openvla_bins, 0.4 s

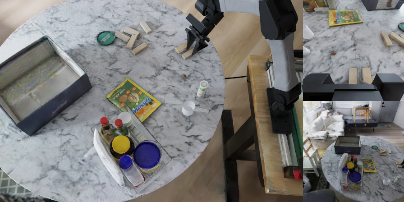R 178 -227 1104, -60 68 42, -58 -73 36, 35. Camera 905, -1 -46 -89

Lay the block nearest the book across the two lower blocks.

99 114 120 116 119 143 120
